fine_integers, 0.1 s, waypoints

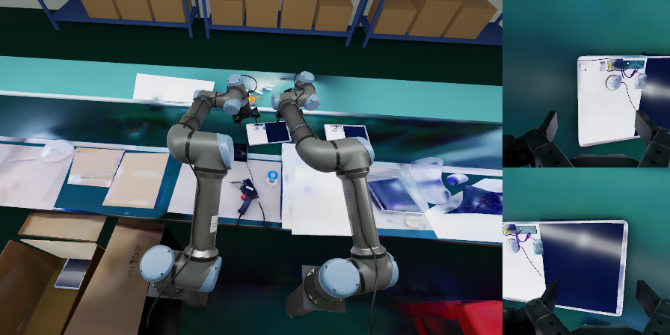R 850 -150 62, -5 23 -97, 20 -95 -23, 88. L 816 55 66, 4 -22 -97, 21 -95 23, 87. Camera -186 -10 1079, 57 2 -82, 7 -100 2
85020,-14974,6215,-28945,-3039,317,8757,81586,5487,6620,28975,3199,292,8659

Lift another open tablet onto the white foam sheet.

85024,-14980,6235,-28995,-2921,317,8760,81414,2738,6349,28943,2990,340,8739
